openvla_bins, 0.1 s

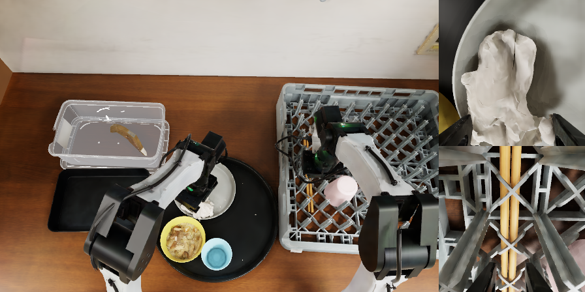R 267 78 897, 0 41 91, 100 5 -3, 22. L -63 152 891, -6 54 84, 55 -69 48, 60. Camera 913, 0 -44 -90

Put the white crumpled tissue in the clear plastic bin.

128 121 123 132 127 128 60 128 129 131 128 129 129 136
